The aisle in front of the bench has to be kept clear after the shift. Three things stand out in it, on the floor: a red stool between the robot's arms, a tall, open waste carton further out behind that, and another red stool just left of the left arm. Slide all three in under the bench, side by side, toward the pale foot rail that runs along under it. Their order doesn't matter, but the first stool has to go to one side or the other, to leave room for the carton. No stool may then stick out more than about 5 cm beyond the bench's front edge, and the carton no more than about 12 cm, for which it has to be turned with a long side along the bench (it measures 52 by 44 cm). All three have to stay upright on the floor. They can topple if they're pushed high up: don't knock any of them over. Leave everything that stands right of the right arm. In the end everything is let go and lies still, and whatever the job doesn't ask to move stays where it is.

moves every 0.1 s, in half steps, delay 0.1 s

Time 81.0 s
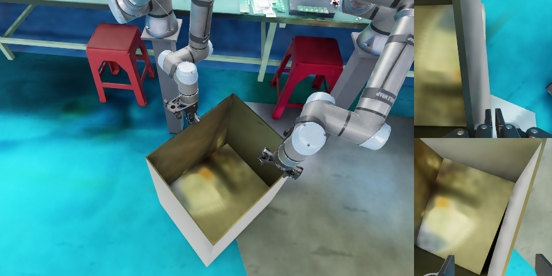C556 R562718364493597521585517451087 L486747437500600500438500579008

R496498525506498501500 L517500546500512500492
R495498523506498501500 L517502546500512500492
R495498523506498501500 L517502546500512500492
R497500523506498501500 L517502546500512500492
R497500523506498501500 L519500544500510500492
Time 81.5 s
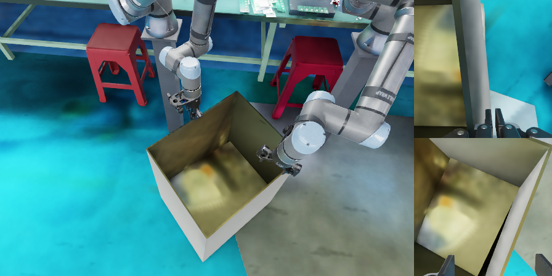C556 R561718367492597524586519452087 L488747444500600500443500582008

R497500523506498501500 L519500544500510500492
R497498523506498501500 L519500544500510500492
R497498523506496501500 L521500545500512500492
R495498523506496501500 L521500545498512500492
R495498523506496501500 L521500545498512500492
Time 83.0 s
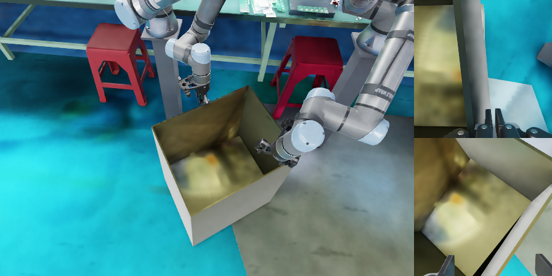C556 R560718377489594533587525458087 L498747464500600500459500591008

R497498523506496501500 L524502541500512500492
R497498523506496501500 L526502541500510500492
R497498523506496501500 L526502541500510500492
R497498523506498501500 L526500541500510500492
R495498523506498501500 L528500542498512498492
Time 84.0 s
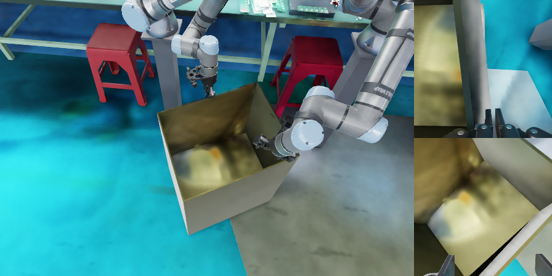C556 R559718383487591538588528462087 L507747476500600500470500595008

R497500523506498501500 L528502538500510500492
R496500525506498501500 L530502538500510500492
R496500525506496501500 L530502538500510500492
R496498525506496501500 L530500540500512500492
R495498523506496501500 L530500540500512500492
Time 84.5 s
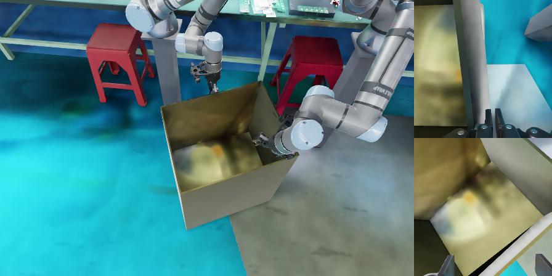C556 R559718386486590541588530464087 L511747482500600500475500597007

R497498523506498501500 L530500538500512500492
R497498523506498501500 L530500538500512500492
R497498523506498501500 L532500538500510500492
R497498523506498501500 L534500538498510500492
R497498523506498501500 L536500537498510500492
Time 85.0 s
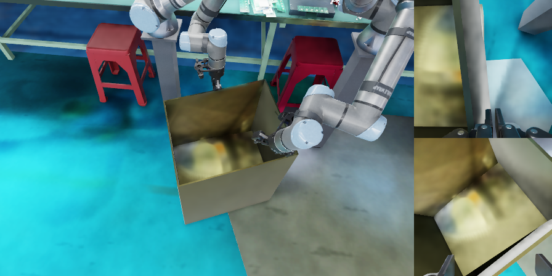C556 R558718389485589544589531466087 L515747488500600500481500598007

R497498523506498501500 L538500537500512500492
R496498525506498501500 L537500535500512500492
R496498525508498501500 L537500535500512498492
R495498523506498501500 L535500535500512498492
R497498523506498501500 L535500535500510498492
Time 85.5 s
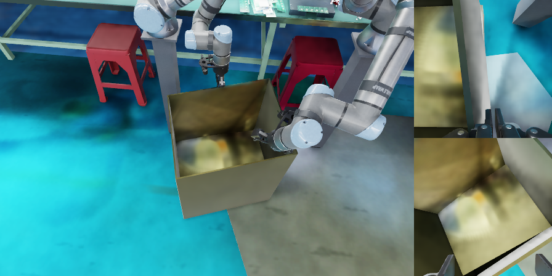C556 R558718392484587546589533468087 L520747493499600500487500599007

R497500523506496501500 L535500535500510498492
R497500523506496501500 L538500537500510500492
R497500523506496501500 L538500537500510500492
R497498523506498501500 L538500537500510500492
R495498523506498501500 L538500537500510500492
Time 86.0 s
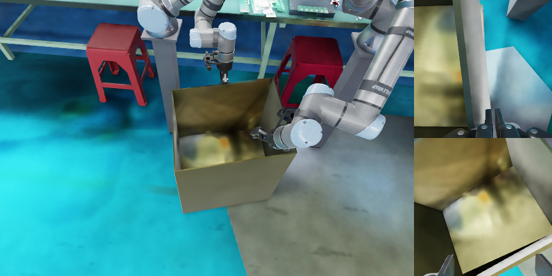C556 R557718395483586549589534471087 L525747499500600500492500600007

R496498525506498501500 L538500537500512500492
R495498523506498501500 L536500537500510498492
R497498523506498501500 L536498537500510498492
R497498523506498501500 L534498538500510498492
R497498523506498501500 L534498538500510498492
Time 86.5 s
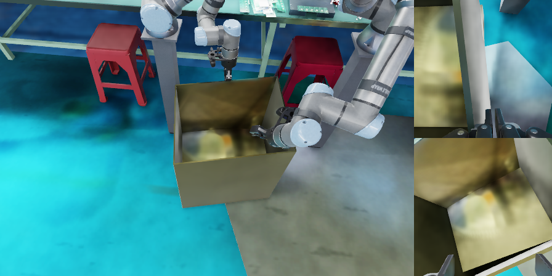C556 R557718399482584551589536473087 L530747504500600500497500600007

R498498525506498501500 L534500539500510500492
R496498525506498501500 L534500539500510500492
R496498525506496501500 L534500539500510500492
R496498525506496501500 L534500539500510500492
R497498523506496501500 L534500539500508500492
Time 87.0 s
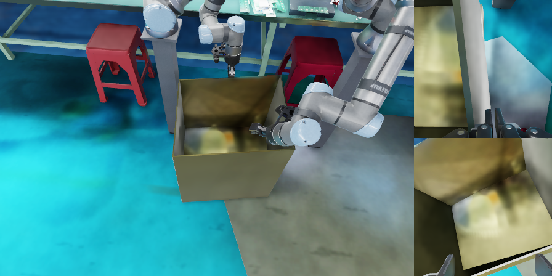C556 R556718402481582554589537475087 L535747510499600500502500600007

R497498523506498501500 L530500542502508500492
R497498523506498501500 L528500542506506499492
R497498523506498501500 L527498545508506499492
R497498523506498501500 L525498547510506499492
R497498523506498501500 L525498549510506499492
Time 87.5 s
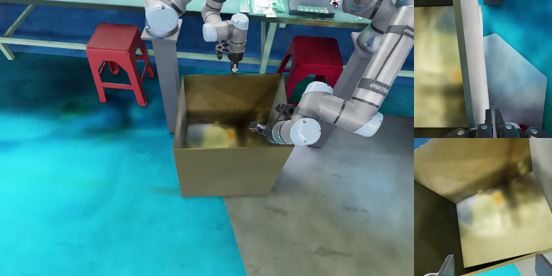C556 R556718405479580556590538478087 L539747516499600501506499600007

R495500523506498501500 L523498549512506498492
R495500523506498501500 L523500549512506496492
R495500523506498501500 L523500549512506496492
R497498523506498501500 L521500549512504496492
R497498523506496501500 L519500550514504498492
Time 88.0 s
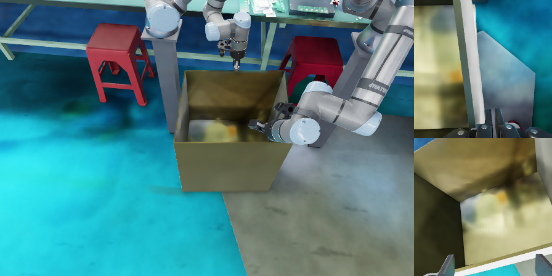C556 R556718408478579558590540480087 L542747523500600507509493599007

R497498523506496501500 L515500550514504498492
R497498523506496501500 L516500552516502498492
R497498523506498501500 L514500553516502498492
R495498523506498501500 L514500553516502498491
R495498523506498501500 L514500553516502498490
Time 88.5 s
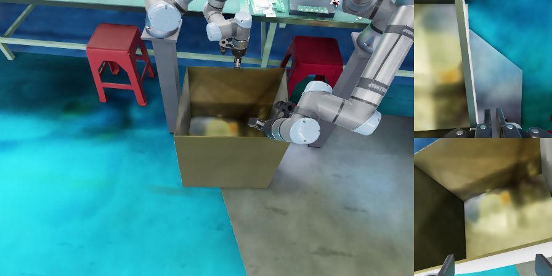C556 R555718411477577560590541483087 L544747530501599513511487598010

R495498523506498501500 L511500551516502498490
R497498519506498501500 L510500541512502498490
R498498516 L508500539512502498490
R498498516 L507500535512502498490
R498500516504498501500 L507500535512500498490
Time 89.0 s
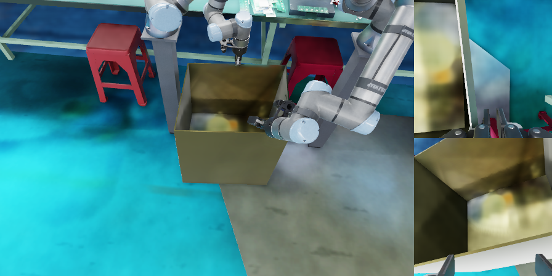C556 R555718414476575562590542485087 L546747536502598520512480597012

R498500516 L507500535512500498490
R498498514504498501500 L505500534512500498490
R498498512 L505500532510500499490
R498498512 L504500530510500499490
R498498512504498501500 L504500528508500499490
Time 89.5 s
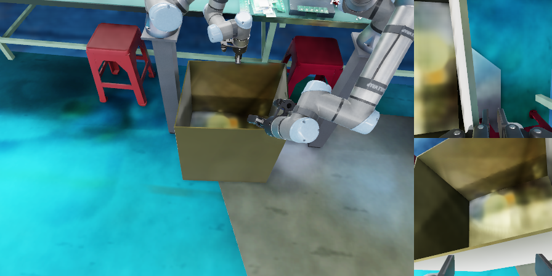C556 R555718416475573563590542486087 L546747541503597525512475596013

R498498512 L505500523508500499490
R497498510 L505500521508500499490
R499498508 L505500520508500499490
R499498508 L505500520506500499490
R499498508 L503500518
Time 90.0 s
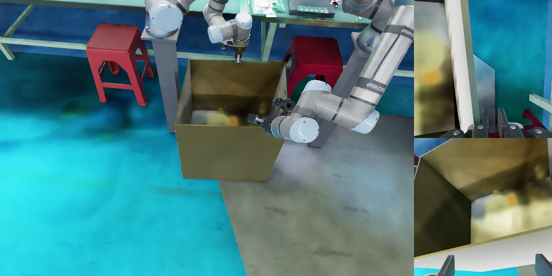C556 R554718417474572564589543488087 L547747544503596529512471595014

R499500506 L502500516506500499490
R499500506502500500500 L502500514
R499500506 L502500514
R499498506 L504500514
R499500506 L504500512504500497490
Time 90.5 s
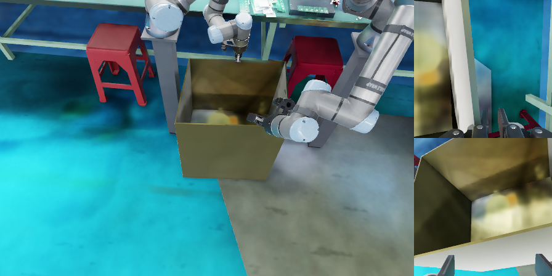C556 R554718418474572564589543488087 L547747546503595531512469594015

R499500504 L504500512
R499500504 L504500512
R499500504 L504500512504500499490
R499500504502500500500 L504500512
R501500506 L504500512506500499490
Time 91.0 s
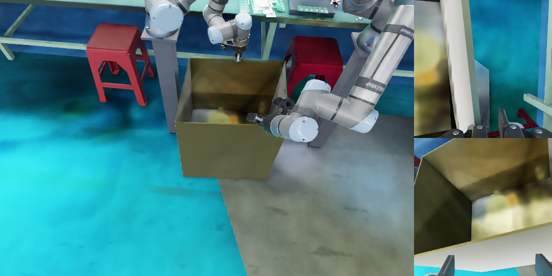C556 R554717419474572565589543488087 L547747547504595532512468594015

R501500504 L502500512
L502500512
L501500508
L503500506
L503500506
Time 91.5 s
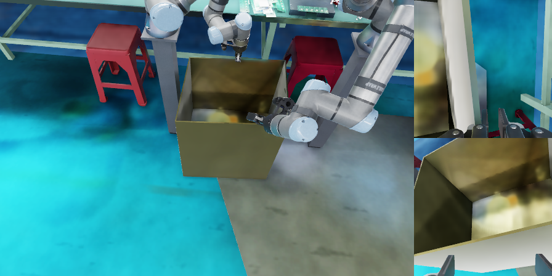C556 R554717419474571565590543489087 L547747548504594533512466593015

L503500506
L503500504
L503498504
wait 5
R495508497
R482532488
R464570477
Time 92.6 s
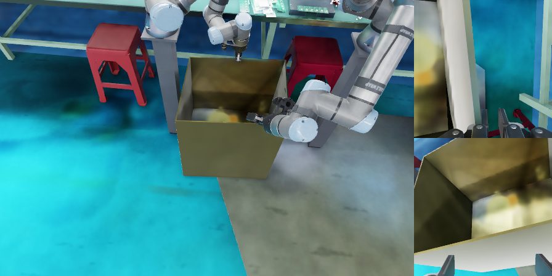C556 R554718419474571565590543489087 L547747549504594534512466593015

R440618464
R421668459
R407718461500498500500
R401764470
R423716483
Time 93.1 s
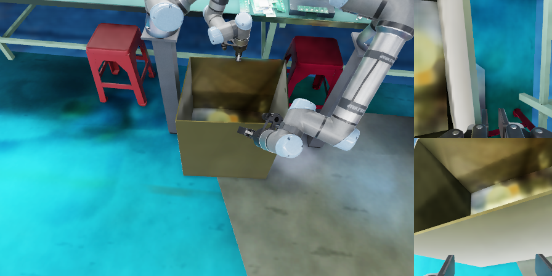C556 R545737414474571565590543489087 L547747549504594534511466593015

R425740499
R432762518
R448712520
R455738539
R464752558
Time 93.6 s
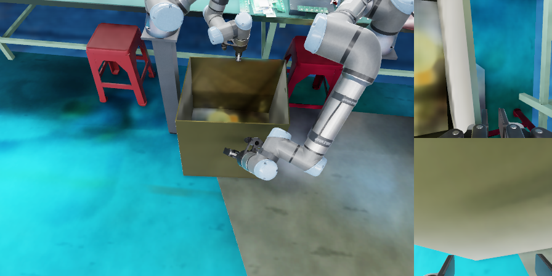C556 R534774414474571565590543489087 L547747549504594534511466593015

R475700550
R483714565
R493710576
R500706585
R504684582
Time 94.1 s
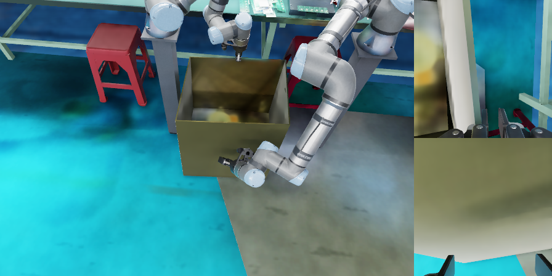C556 R531807423474571565590543489087 L547747549504594534511466593015

R506642568
R505594548
R502554528
R500526514
R499512506
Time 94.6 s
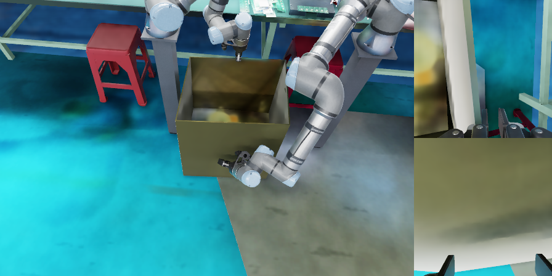C556 R532827432474571565590543489087 L547747549504594534511466593015

R498504502
hold
hold
hold
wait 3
R501500506 L498506502500500500540
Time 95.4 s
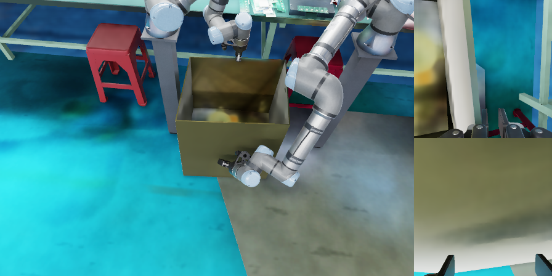C556 R532828432474571565590543489087 L547747549504594534511466593015

R500500512 L499510506500500500540
R501502522 L499512510500500500540
R500500528 L499514510500500500540
R498500525 L499502504500500500540
R497500523 L495490495500500500531
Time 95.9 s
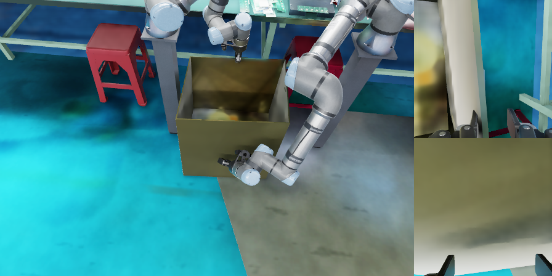C556 R532828435474571565590543489087 L547748550504594534511466593043

R497500519 L492478487500500500516
R498502516 L489468481500500500511
R498502514 L489462477500500500509
R498502514 L488460475
R498502514 L488458475
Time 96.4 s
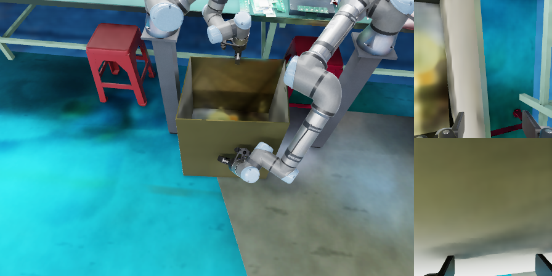C556 R532829438474571565590543489087 L546745548504594534511466593067

R498500512 L491466479
R498500512 L491466479
R498500514 L489468479
R496502517500502502500 L489466479
R497502519 L487464478
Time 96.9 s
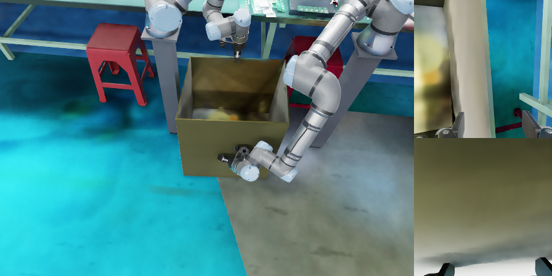C556 R532829440474571565590543489087 L545739544504594534511466593067

R497502521 L487464478
R499502522 L487464478
R499504522 L487464478
R499502518 L489470481
R500502524 L489472481
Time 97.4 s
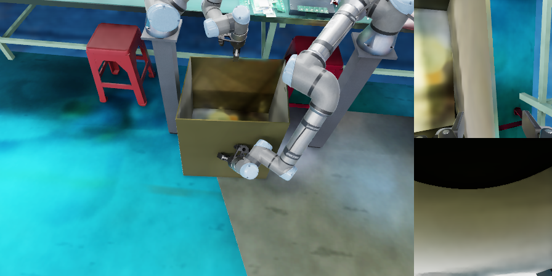C556 R531830443474571566589544489087 L543734541504594534511466593067

R501500534 L489472481
R502500544 L487470480
R506500552 L487468480
R506498554 L487468478498500500500
R506498556 L487466478
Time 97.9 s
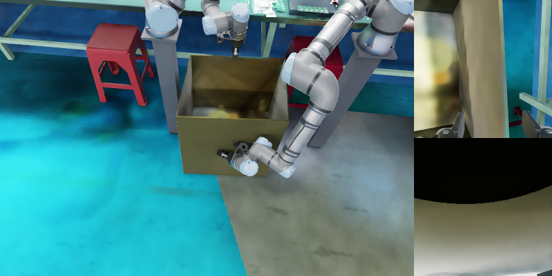C556 R531830447473571565589544489087 L541730538504594534511466593067

R506498556 L485466478
R506498552 L487470480
R505498550 L487470480498502500500
R505496550 L487470478
R506496556 L487470478496502501500
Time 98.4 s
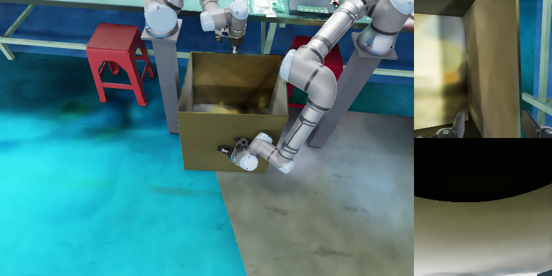C556 R532830453473571565589544489087 L539725535504594533511467594067

R506496568 L484468476
R506496572 L484468476
R505496564 L484468476496500501500
R506496558 L484468476
R506498552 L487472478
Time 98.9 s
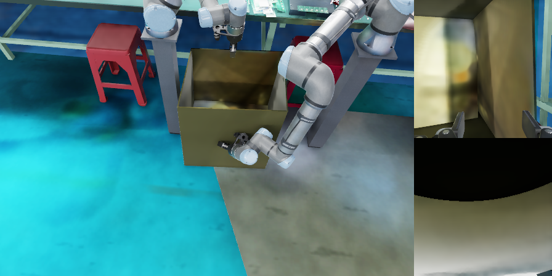C556 R532829462473571565589544489087 L537721531504595531512469594067

R505498550 L485472478496500501500
R505498550 L485472478
R507496560 L484470476
R507496562 L484470476496500501500
R507496562 L484470476
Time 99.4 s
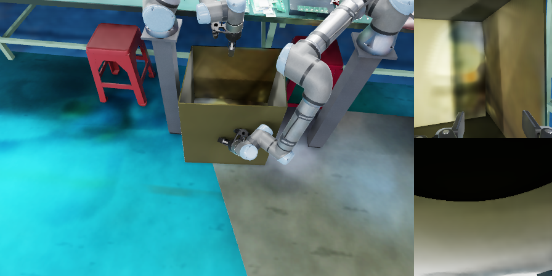C556 R533829467473571565589544489087 L535716528503596529512470595067

R506494572 L484470476496500501500
R507496574 L484468476
R505496560 L485472478496500501500
R504496556 L484472476
R504498554 L484472476494500501500
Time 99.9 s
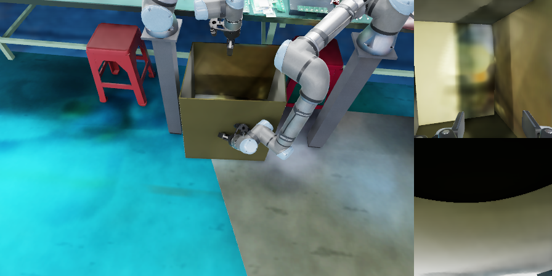C556 R533829476473571565589544489087 L532712524503596527512472595067

R506498554 L484472476
R506498556 L484470474
R506498568 L482470474494500501500
R508498570 L482470474
R505496562 L482470474494500501500
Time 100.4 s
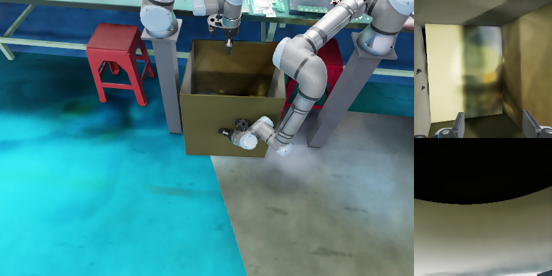C556 R534829482473571565589544489087 L530708521503597525512475596067

R506496554 L484474476
R505496562 L484474476494500501500
R507498564 L484474476
R507498560 L482472476494500501500
R506498558 L482472474
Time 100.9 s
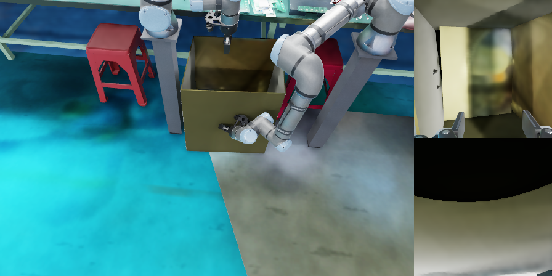C556 R534828490473571565589544489087 L527704517502597522512478597067

R506498556 L482472474494500501500
R506498556502502498500 L482470474
R506498556 L482470474494500501500
R508498551 L482474476
R507498549 L482474476494502499500
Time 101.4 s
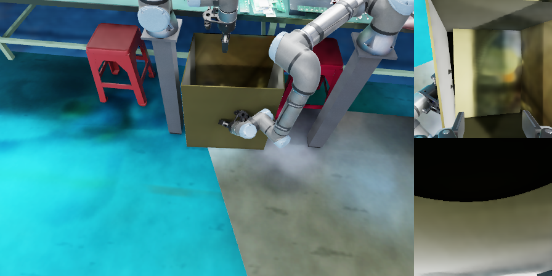C556 R535828498474571565589544488087 L525699513502598519512481597067

R507498549 L484474474494502499500
R508498553 L482474474494502499500
R508496566 L482472472494500501500
R510496567 L482472472494500501500
R511496573 L482472472494500501500
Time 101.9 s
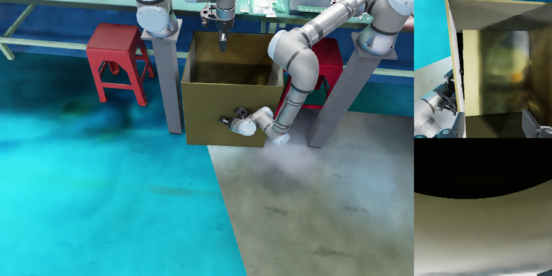C556 R535828502474571566589544488087 L522696509502599516512484598067

R512496571 L484470472494500501500
R512498565 L486474476494500501500
R511496575 L484472476494500501500
R513498575 L484472476494500501500
R513498573 L484472474492500501500
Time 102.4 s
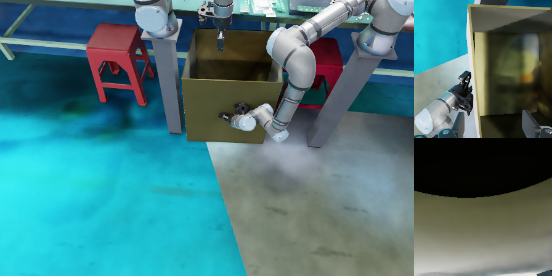C556 R535827508474571566589544488087 L519692505501599513512487598067

R512498585 L484470474492500499500
R516500585 L484470472492500499500
R514500571 L484470472492500499500
R513500563 L484470472492500501500
R512500555 L486474476494500501500
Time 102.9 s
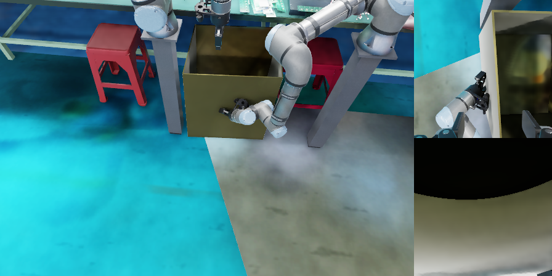C556 R536826518474571566589544488087 L517688501501600509512491599067

R510500553 L486472476494500501500
R510500553 L486472476494500501500
R510502555 L486470474492500499500
R510502555 L486470474492500499500
R510500555 L486470474492500499500
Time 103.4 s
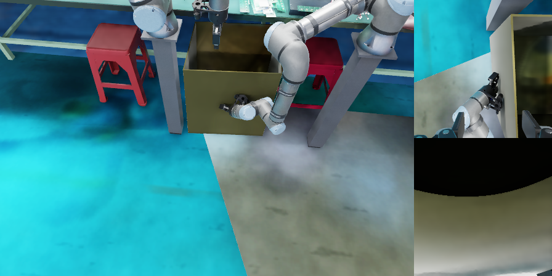C556 R537826526474571566589544488087 L514684498500600505512495599067

R512500555 L486468474492500501500
R512500555 L486468474492502501500
R512500555 L486472476492502501500
R513500565 L489480481
R514500567 L494488487
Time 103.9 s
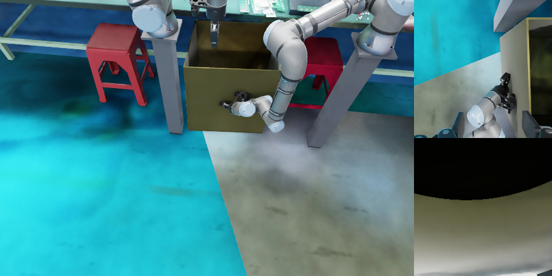C556 R537826531474571566589544488087 L512679494500600501512499599067

R515500562 L497496492
R515500573
R516500568 L502502498
R514500555 L502504500
R511502545 L502504500
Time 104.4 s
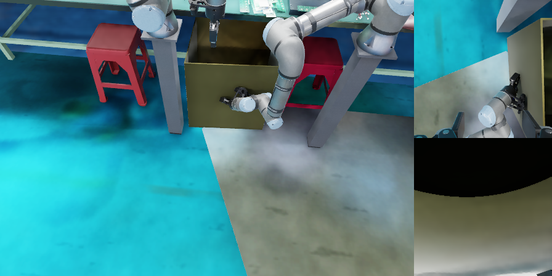C556 R538825539474571566589544488087 L511678492500600500512500599067

R510502539 L500506500
R509502533 L500506500
R507502531 L500506500
R506502527 L500508500
R505502523 L500508500
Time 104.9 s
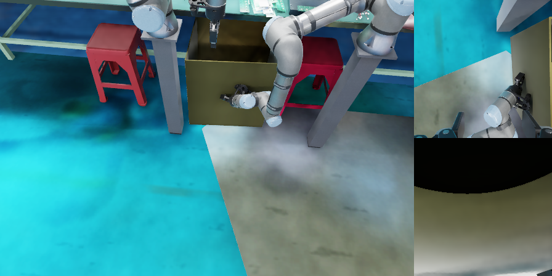C556 R539825544474571566589543488087 L511679492500600500512500599067

R505502521 L500508500
R507500517 L500506500
R506500515 L500506500
R506500513 L500506500
R506500513 L500506500
